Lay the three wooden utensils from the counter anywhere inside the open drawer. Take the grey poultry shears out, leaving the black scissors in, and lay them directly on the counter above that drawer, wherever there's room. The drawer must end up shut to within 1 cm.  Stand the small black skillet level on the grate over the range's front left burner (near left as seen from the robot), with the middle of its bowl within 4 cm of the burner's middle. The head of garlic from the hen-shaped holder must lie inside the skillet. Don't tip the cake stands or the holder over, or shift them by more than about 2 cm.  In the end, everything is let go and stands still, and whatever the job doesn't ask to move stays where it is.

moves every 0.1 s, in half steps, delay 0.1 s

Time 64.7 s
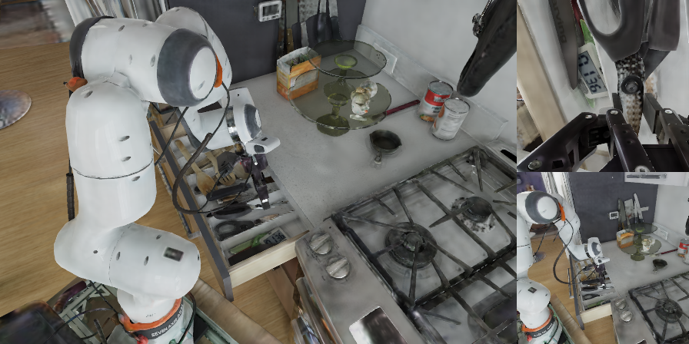C549 R507716404525585453487551585024e460570364

R499500496
hold
hold
hold
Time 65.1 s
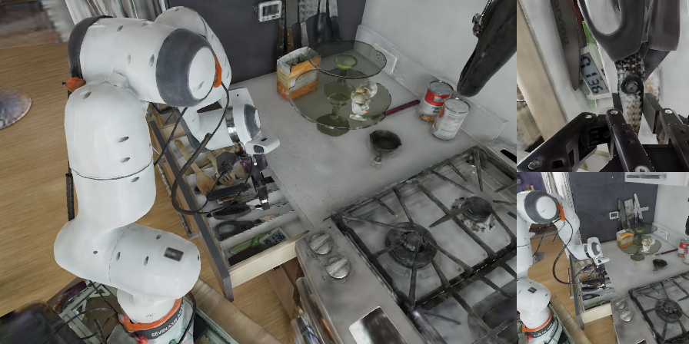C549 R507716403525585453487551585024e460570363

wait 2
R500496502497490506490
R500492502494482513490
R498486500491472523490
R496480499488464531490
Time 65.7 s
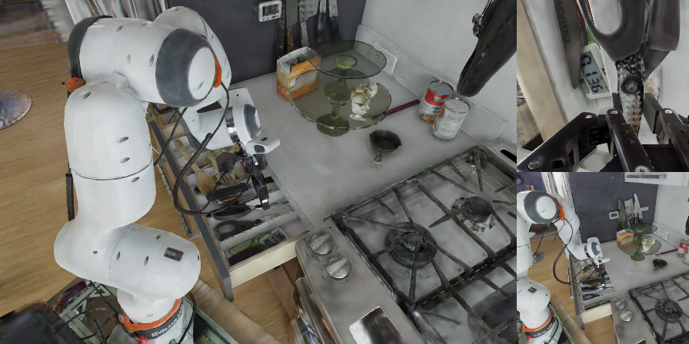C549 R507716403525585453479552583024e460569363

R494478499485462534490
R492476501485462536490
R486476500485460534490
R482476501486456530490
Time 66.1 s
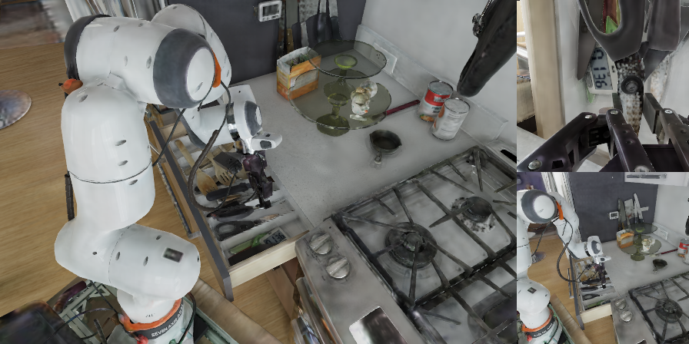C549 R507713402523584451458553573024e459568361

R474476498486454524490
R469476494487452520490
R467476487488448516490
R468474483488446516490
